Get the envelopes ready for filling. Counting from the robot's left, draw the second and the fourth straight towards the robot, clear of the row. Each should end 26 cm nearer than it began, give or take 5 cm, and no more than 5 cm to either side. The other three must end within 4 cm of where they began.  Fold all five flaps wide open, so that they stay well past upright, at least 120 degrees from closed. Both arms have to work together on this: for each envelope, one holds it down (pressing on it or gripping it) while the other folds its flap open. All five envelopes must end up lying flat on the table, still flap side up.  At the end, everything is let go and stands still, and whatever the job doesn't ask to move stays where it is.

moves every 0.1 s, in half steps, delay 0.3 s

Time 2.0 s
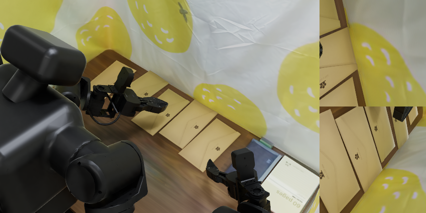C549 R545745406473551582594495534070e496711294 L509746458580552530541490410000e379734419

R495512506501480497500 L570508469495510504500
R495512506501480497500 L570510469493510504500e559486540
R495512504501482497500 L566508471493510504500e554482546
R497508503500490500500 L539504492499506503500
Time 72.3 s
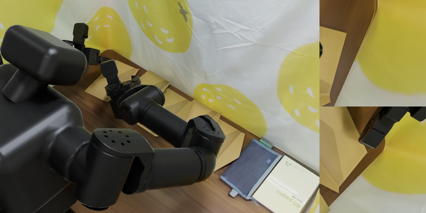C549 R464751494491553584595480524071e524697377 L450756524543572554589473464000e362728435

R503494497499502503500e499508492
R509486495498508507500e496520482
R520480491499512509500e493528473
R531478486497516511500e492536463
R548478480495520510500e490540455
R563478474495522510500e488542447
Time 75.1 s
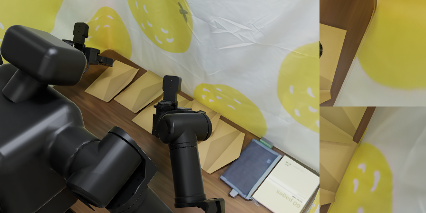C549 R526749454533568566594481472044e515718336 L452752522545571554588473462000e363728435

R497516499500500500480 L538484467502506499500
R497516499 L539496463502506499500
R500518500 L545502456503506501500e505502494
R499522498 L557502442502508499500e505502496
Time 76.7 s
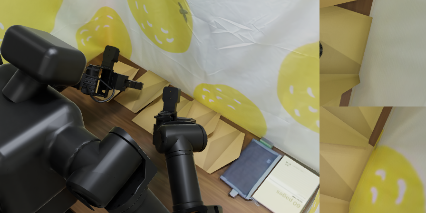C549 R525761454533568565594481472000e515718333 L481758494554569549580477445000e368730432

R498504501 L500518494
R497508499 L499514496
R497512497 L497516497e487496506
R496516495 L494518495e485496507
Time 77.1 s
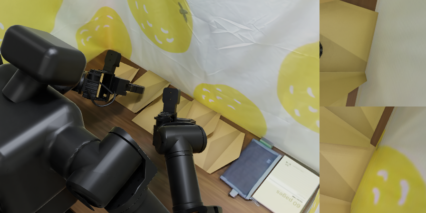C549 R525762454533568565594481472000e515718332 L482761493555568549579478443000e367730432

R498516494 L494518495
R496516495 L496518495
R496516495 L494516495
R496516493 L494516495
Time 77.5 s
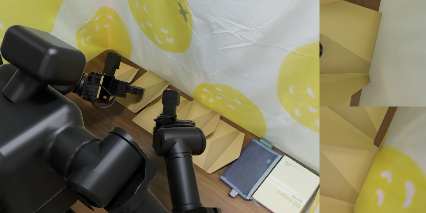C549 R525764454533568566594481471000e514718331 L482763493555568549579478443000e366730432

R496516493 L494514495
R496514493 L494514495
R495514491 L494514495
R495516491 L494514495
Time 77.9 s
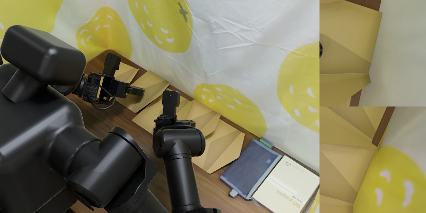C549 R526764454534567566594481471000e514718331 L482763493555567550579477443000e365730432

R495516491 L494514495
R495514491 L494514495
R495514491 L494514495
R495516491 L494514495
R495516491 L494514495
R495514491 L494514495
R495514491 L494514495
R495516491 L494514495
R491514486 L490514488
R489514478 L484514482
R481514466496496501500 L476514470497502503500
R474514458 L470514463
R465516450 L461514456
R461516443496496501500 L457514451499502503500
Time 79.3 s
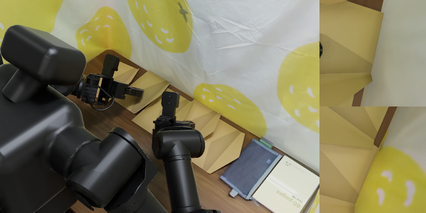C549 R524763452534567567594481472000e514718328 L480763491556567549579477443000e363729430

R458516440496494501500 L456514447
R458516440494494502500 L455514445499504503500
R456516441494496502500 L457514444
R456516441496496501500 L455514445
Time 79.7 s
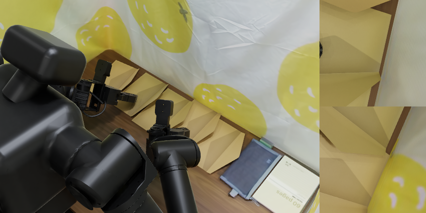C549 R519763443532566568595481474000e514716320 L474763483556567549578477442000e355728425

R454516441496494501500 L457514444
R453512444496494501500 L457514442497504503500
R453512446496496501500 L458514442497504503500
R453512446 L457514442497504505500
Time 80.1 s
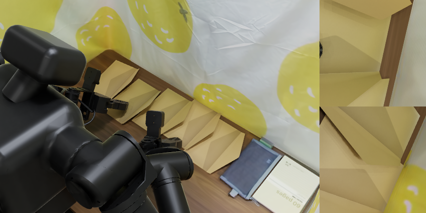C549 R510764432530567568595481477000e513712310 L465763472557567549578477441000e344723418

R453512444497496503500 L457514442497504503500
R451512444497494503500 L458514442
R453512444496494501500 L458514440
R451512444494494502500 L457514438497504503500
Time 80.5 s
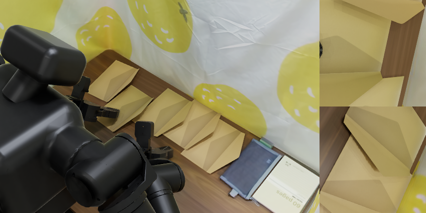C549 R504764424529567569596481478000e513708303 L458763464557567548577477440000e336718414

R451512444494496502500 L457514438497504503500
R453512444496496501500 L456514441497504505500
R450512442497494503500 L458516440495504504500
R452512442495494504500 L458514440495504504500
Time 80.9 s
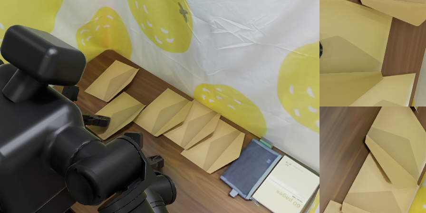C549 R496764415528567569596480481000e513702296 L451763455558566548576477439000e327710409

R458512446494496502500 L459514444
R462512451 L463514449e474458479
R468512460 L470514459
R475512468497496503500 L477514467
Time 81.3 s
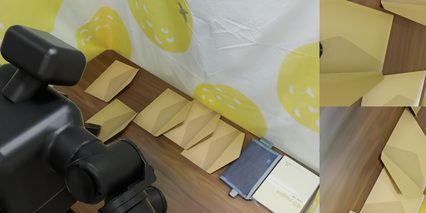C549 R488764406526567570597480483000e513697291 L444763446558567547575477438000e321702406

R484506484 L490508480
R492500494 L498502488
R495496497 L499498492
R500492500 L501496496
